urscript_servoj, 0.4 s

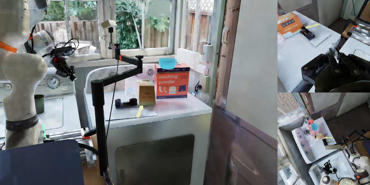R joints -22 21 14 -115 -41 92 -28, 407 -224 188, -60 -52 -60, -64 77 -3, 15. Camera -921 -194 565, 89 -30 -34, -32 -95 0
servoj([-0.3829, 0.3589, 0.2415, -2.0107, -0.7085, 1.6116, -0.4919])
rq_move(211)

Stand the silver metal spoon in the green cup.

servoj([-0.2062, 0.4013, 0.2899, -1.9387, -0.7227, 1.2803, -0.4036])
rq_move(254)
